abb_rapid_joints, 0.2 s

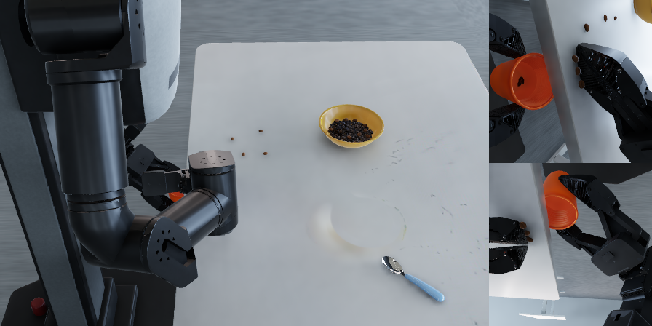R joints -9 -32 64 -100 85 -35 13, 116 128 10, -11 83 -54, -8 54 84, 0. L joints 27 33 -66 -73 13 -38 43, 71 104 -78, 79 -28 -55, -33 -94 0, 61. Camera 198 -942 943, 1 76 -66, 100 -1 0
T_ROB_R: MoveAbsJ [-8.8,-31.8,63.6,-99.7,84.6,-35.0,12.5], vmax, fine, tool0;
T_ROB_R: g_MoveTo 0.0;
T_ROB_L: MoveAbsJ [26.8,33.4,-65.6,-72.8,13.3,-37.9,43.3], vmax, fine, tool0;
T_ROB_L: g_MoveTo 61.3;

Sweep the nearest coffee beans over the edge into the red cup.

T_ROB_R: MoveAbsJ [-7.5,-32.4,64.0,-100.8,85.4,-34.1,12.7], vmax, fine, tool0;
T_ROB_L: g_MoveTo 21.1;
